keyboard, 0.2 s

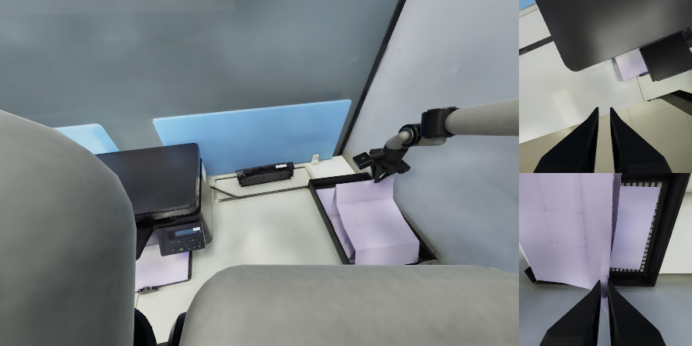R 394 459 413, 0 100 -6, -15 6 99, 8. L -510 304 125, 3 97 25, 99 1 -15, 14. Base. Camera 637, 0 72 69, 100 0 0

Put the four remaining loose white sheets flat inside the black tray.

R> d4 f16 w20 i2 e1 x8 L> x1
